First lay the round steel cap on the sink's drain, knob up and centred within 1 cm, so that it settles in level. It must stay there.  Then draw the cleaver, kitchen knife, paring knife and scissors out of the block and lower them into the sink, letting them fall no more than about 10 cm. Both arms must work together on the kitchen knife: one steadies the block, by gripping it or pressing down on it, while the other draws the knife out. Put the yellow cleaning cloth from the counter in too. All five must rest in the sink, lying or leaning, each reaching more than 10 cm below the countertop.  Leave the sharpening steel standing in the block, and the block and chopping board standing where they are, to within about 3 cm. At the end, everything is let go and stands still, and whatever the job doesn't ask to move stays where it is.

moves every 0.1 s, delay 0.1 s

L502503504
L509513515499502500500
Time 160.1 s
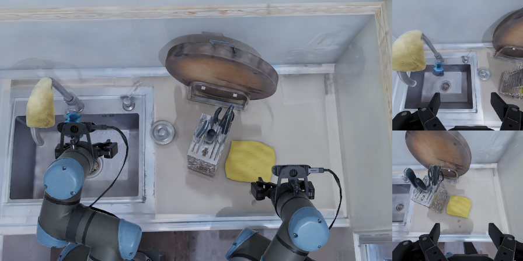C576 R550795289497589546600502502087 L427795313497589546600502503087

L519528531498504500500
L529545544496507501500
L536560552495509501500
L542574555495511501500
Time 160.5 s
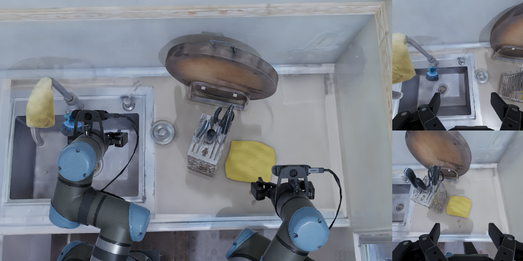C576 R550795289497589546600502502087 L434806324499590544600502498087

L545587553494511500500
L547597545494512501500
L545603535493512501500
L542605523494513501500
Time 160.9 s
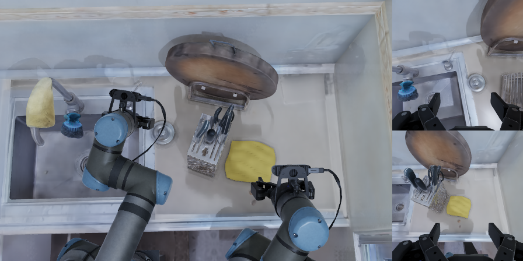C576 R550795289497589546600502502087 L450837342504593537599502483087

L536602513494512500500
L530595503495511500500
L524583496495510500500
L519569491496508501500
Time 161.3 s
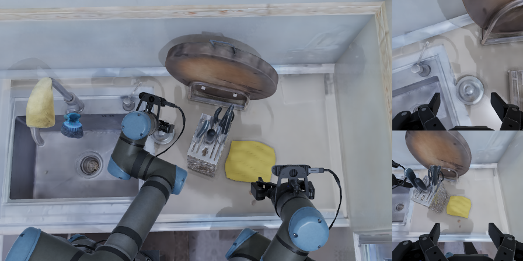C576 R550795289497589546600502502087 L462873347509595530595501469087

L513552490497506500500
L508532492498504500500
L503514496
L501504499
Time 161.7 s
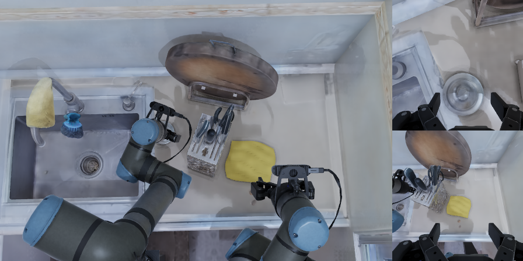C576 R550795289497589546600502502087 L467890344511596526593500462087

hold
hold
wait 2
L499501500500500500460
L499502500500500500460
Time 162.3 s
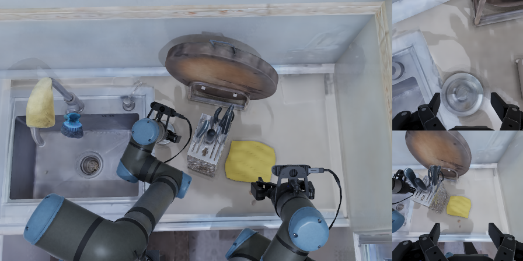C576 R550795289497589546600502502087 L467890344511596525592500462087

L499503500500500500460
L499503500500500500460
L499502500500500500474
L499502500500500500485
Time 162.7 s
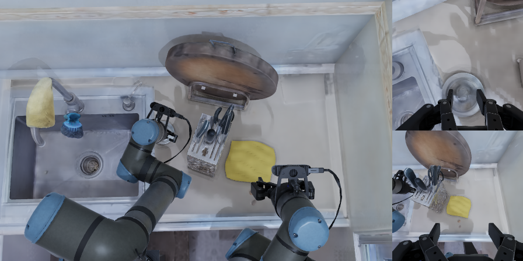C576 R550795289497589546600502502087 L467891344511596525592500462038

L499502500
L498503500
L498502500
L499503500
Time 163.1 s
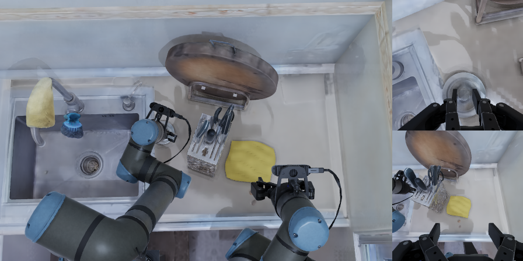C576 R550795289497589546600502502087 L466892344511596525592500462030

L500503500
L500503500
L500502500
L500502500
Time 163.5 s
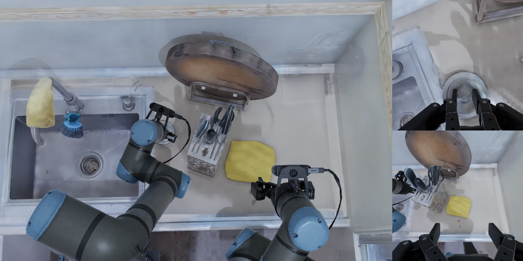C576 R550795289497589546600502502087 L466893344511596525592500462030

L500502500
L500503500
L500503500
L500500500
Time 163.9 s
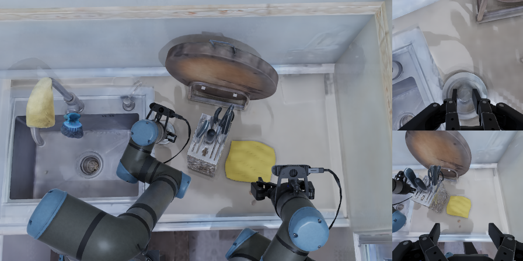C576 R550795289497589546600502503087 L466893344511596526592500462030

L500500500
L500499500
L500498501
hold
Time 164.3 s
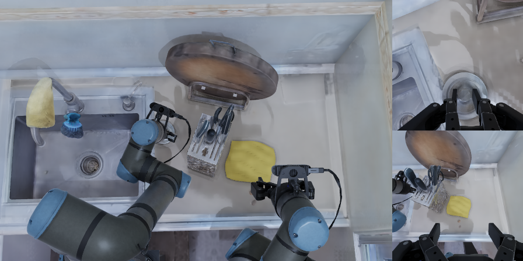C576 R550795289497589546600502503087 L466893344511596525592500462030

L500498501
L501498501
L501498501501500500470
L501498501501500500470
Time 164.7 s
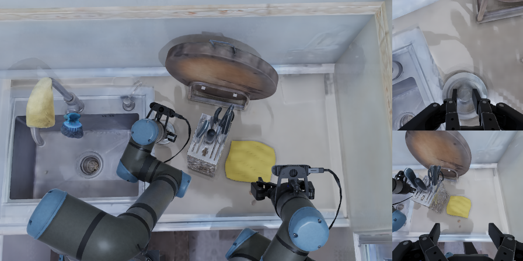C576 R550795289497589546600502503087 L466893344511596525592500462029

L500499500501500500472
L499500499500500500484
L500500499500500500484
L500499500500500500484
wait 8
L500490500
L499479500500501500490
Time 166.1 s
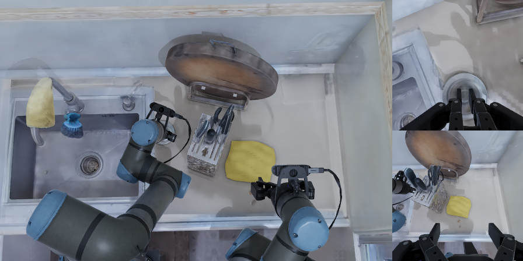C576 R550795289497589546600502503087 L466892344511596526592500462016

L494470499502507500490
L490470498504513500490
L486477496506518501490
L485485494506519501490
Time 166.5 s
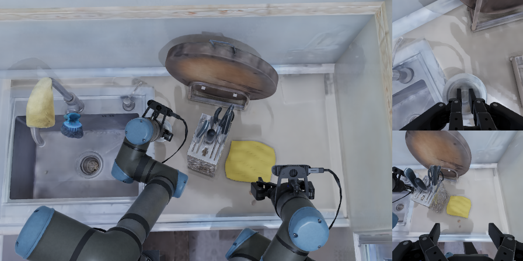C576 R550795289497589546600502503087 L464882344513595528588502453016

L484490494506520501490
L485490495506519501490
L485490495506519501490
L485490495506519501490
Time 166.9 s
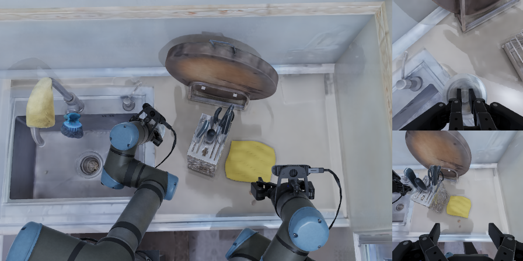C576 R550795289497589546600502503087 L459878343519593531574507433016

L484490495506519501490
L485490495506519501490
L486491495505518501490
L487491495505517501490
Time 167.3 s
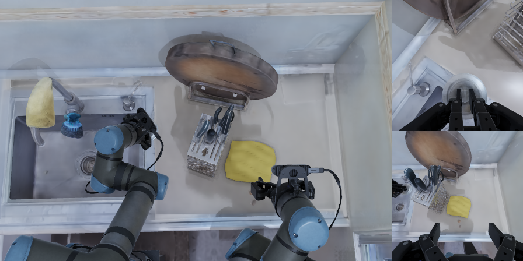C576 R550795289497589546600502503087 L453874341526591533556514418016

L492495496503510501490
L496497498502504500490
hold
hold
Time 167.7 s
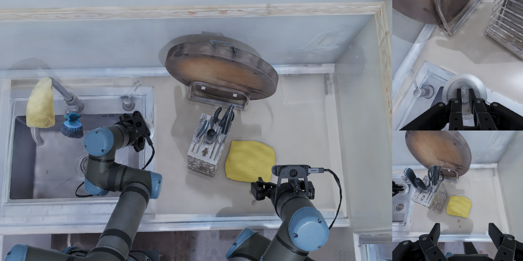C576 R550795289497589546600502503087 L450872340529590533546518413016

hold
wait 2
L494507500499501501490
L475524498499501502490
L450548492498502504490
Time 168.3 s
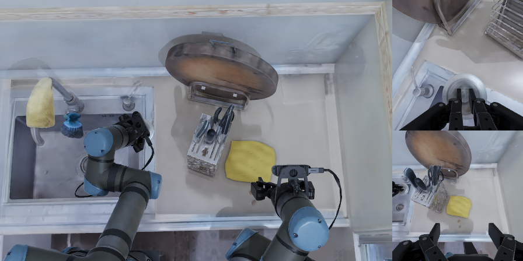C576 R550795289497589546600502503087 L449873340529590533545517413016

L429569482498502505490
L420579469497503505490
L420580457497503504490
L429571451497503503490
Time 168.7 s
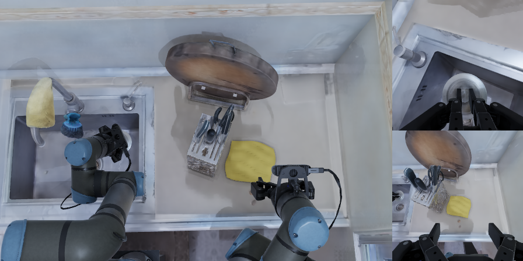C576 R550795289497589546600502503087 L425897333525592530542518411016

L446557453497503502490
L467537466498502501490
L486517483
L496505495
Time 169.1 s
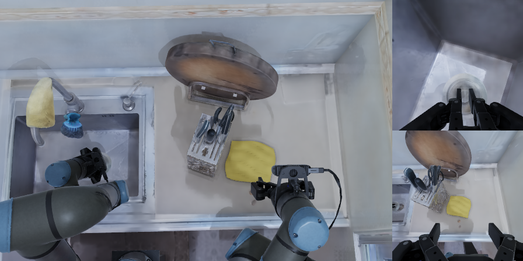C576 R550795289497589546600502503087 L407915318523594527539516409016

hold
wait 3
L495509504498502501490
L483532512495508502490
L467560520490514502490
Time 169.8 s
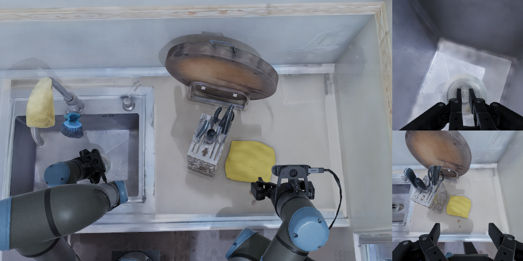C576 R550795289497589546600502503087 L405917318523594525537515408016

L457581519488519500490
L458581513488518499490
L470561504492514498490
L486530501496506499490
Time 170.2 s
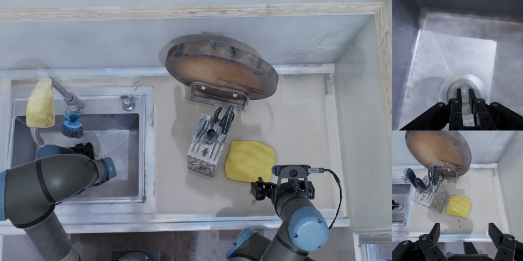C576 R550795289497589546600502503087 L392943324527596507517502401016

L496509499
hold
hold
hold
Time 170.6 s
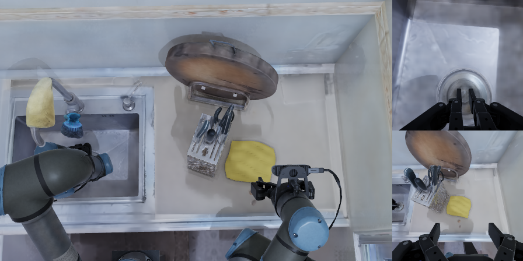C576 R550795289497589546600502503087 L389948324527596504514500401016

R500500500500500500460
R500500500500500500460 L500502500
R500500500500500500460 L500503500
R500500500500500500472 L499503500
